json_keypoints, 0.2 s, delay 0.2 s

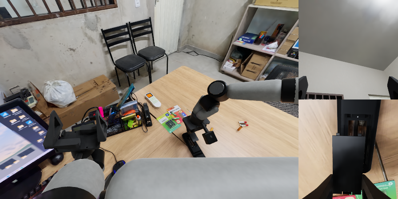R 369 -135 65, 0 1 -100, -35 94 0, 31. L 239 241 372, 26 -18 95, 19 -95 -23, 89. Base. Camera 64 61 602, 70 2 -72, 0 -100 -2
{"right": {"points": [368.3, -136.1, 185.1, 377.6, -159.2, 65.0, 360.0, -111.7, 65.2]}, "left": {"points": [207.8, 262.0, 258.3, 249.0, 188.6, 359.7, 228.3, 292.6, 384.8]}, "base": [0.0, 0.0, 0.000]}

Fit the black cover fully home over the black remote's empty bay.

{"right": {"points": [361.2, -125.6, 186.9, 371.3, -144.9, 66.8, 355.8, -104.1, 66.9]}, "left": {"points": [207.8, 262.3, 258.5, 249.1, 188.9, 359.9, 228.3, 292.8, 385.1]}}
